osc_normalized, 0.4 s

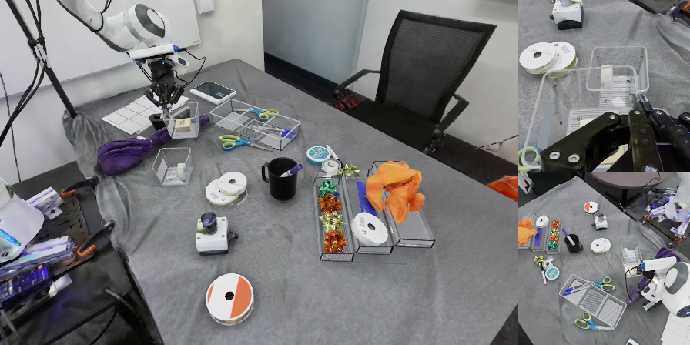R 475 112 162, -38 -73 -57, -84 52 -12, 3. Camera 269 -715 621, 40 62 -68, 81 -58 -5

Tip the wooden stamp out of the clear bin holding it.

[0.061, 0.019, 0.012, 0.076, -0.006, 0.064, 1.00]
